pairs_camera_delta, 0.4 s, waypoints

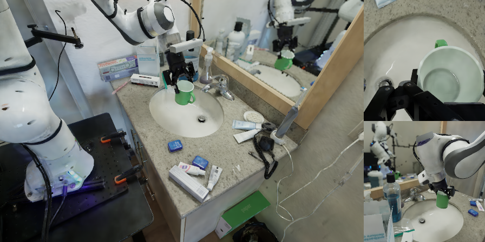R 13 -134 778, 30 90 30, -76 42 -50, 76. Camera 589, 2 -70 -71

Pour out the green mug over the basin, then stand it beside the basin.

position x=+48 y=+29 z=-34 rotation rx=-4.6 ry=+5.2 rz=-4.6 grip=-40
